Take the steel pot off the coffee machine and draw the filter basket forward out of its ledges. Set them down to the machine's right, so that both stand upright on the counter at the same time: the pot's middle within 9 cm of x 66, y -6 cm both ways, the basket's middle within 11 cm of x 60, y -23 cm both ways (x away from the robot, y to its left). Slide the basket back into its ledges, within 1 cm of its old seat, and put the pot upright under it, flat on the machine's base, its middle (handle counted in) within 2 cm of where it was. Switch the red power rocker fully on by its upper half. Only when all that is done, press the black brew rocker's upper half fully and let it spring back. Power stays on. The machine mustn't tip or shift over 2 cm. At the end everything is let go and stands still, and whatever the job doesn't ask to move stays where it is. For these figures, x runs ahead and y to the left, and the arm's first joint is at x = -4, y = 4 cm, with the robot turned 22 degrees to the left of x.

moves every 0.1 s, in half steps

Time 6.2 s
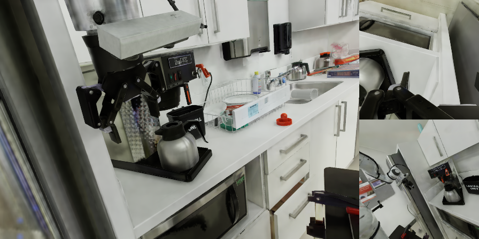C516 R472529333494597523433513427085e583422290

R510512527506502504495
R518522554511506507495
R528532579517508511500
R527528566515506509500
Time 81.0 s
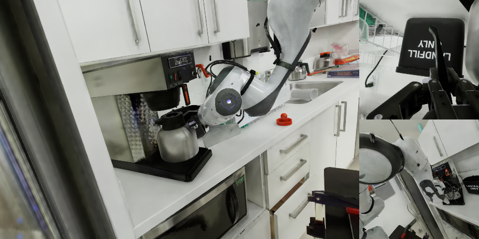C516 R505567446480542589405512473016e599460362

R481520492498490504490e470490498
R490524497498496506490
R492524499498498506490
R494522502497498508490
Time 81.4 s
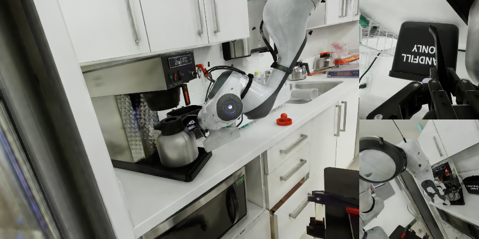C516 R503571446478542588406514470016e596461363

R494522502497498508490
R496522500497500510490e474498500
R496526498497500510490e472496500
R496526498497500508490
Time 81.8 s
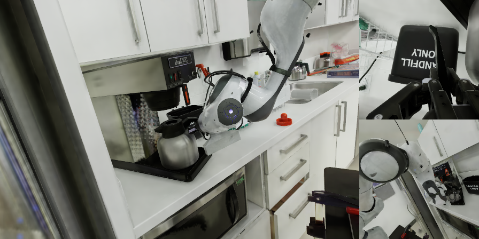C516 R503574447478542588406514470016e594462363

R494520496497500508490
R496512496497500508490
R498506498497500508490
R500506498497500508490
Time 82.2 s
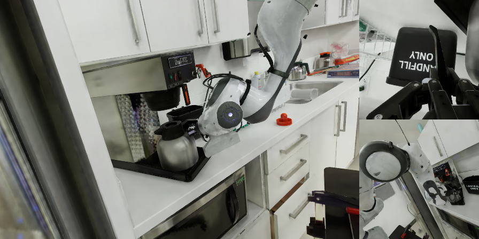C516 R502576446478542588406514469016e592462364

R500506496497500508490
R500506496495500508490
R500506494495500508490
R500506494495500508490
R500502496
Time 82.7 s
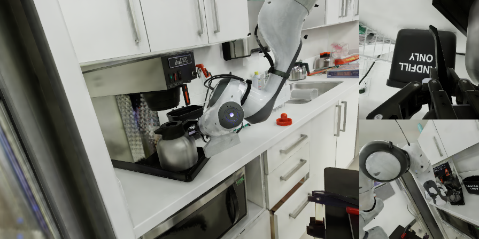C516 R503576446477542588406512469016e592462364

hold
hold
hold
hold
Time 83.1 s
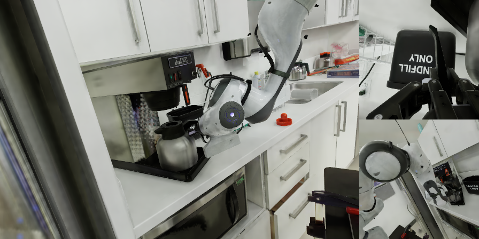C516 R503577446476543587405510469016e592462364

hold
hold
hold
hold
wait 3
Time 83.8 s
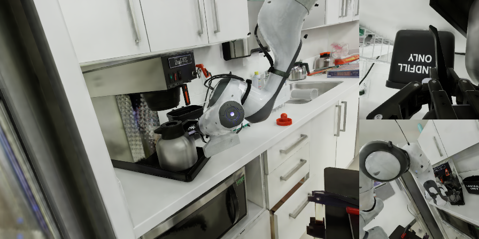C516 R502576446476543587405510469016e592462364

hold
hold
hold
hold
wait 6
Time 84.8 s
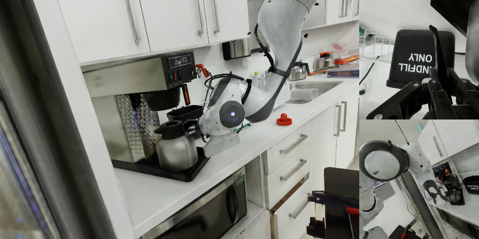C516 R503576446476543587405510469016e592461363

R500500500500500500518
R500500500500500500518
R500502500500500500518
R504510498500500496510
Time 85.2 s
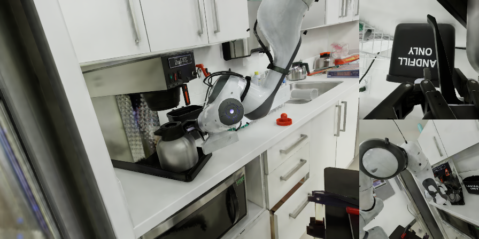C516 R502573447475541588405508469033e591460362

R507526493497500494500
R508528495497500494500
R504524496
R504522496
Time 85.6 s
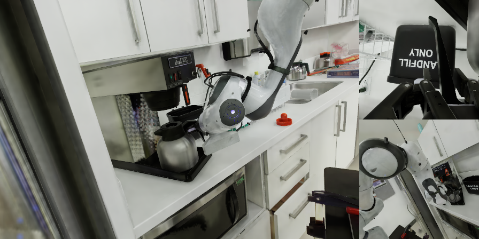C516 R502574446475541588405509469034e591460362

R502520496
R500518498
R498512500
R498508502
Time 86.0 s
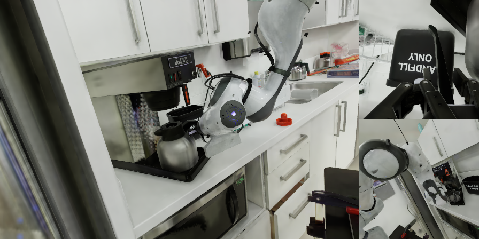C516 R503576445476543587406510468034e591461363

R506490478
R514472455
R514470453
R524450430498496502500e499420444
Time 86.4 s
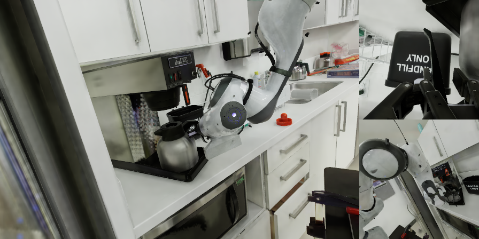C516 R502576441475543587406511468034e592459362

R535430419496494502500e499394418
R544400405492486505492
R551378394486478505492
R551398418488482503488
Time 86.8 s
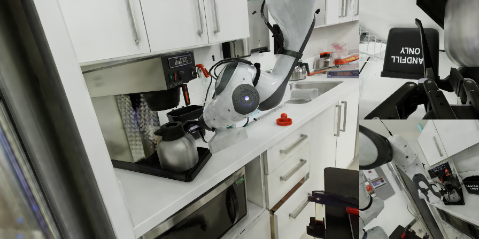C516 R503566431468547582408506460024e594448352

R555394416490478503494
R550392408490474503500
R538378401490468505495
R542372401492468501495
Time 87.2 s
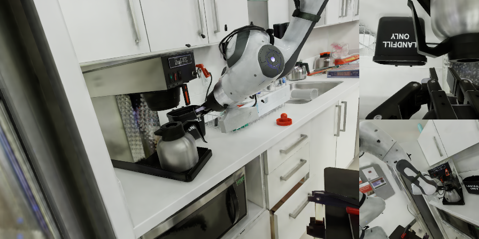C516 R506550420456549575414501449016e600435336

R534370408498466502491e670496410
R521358415502460504495e687522425
R504338426507456509489e694544438
R493324439513456515495
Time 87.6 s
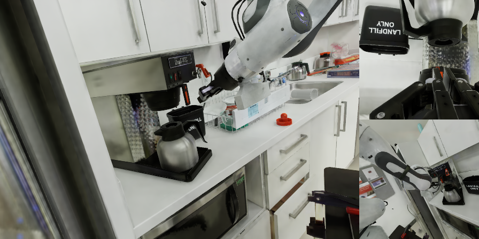C516 R508533408444550565425501434005e616433325

R485346457513466517493
R479376466509472515500
R467418483507480509500e563546515
R462450497504486504500e533538533
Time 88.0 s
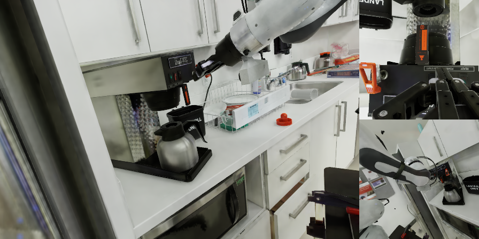C516 R505516405433543560434500425000e631439322

R461470505502490502500
R469482508500494502500
R475486514
R481490516e510526531
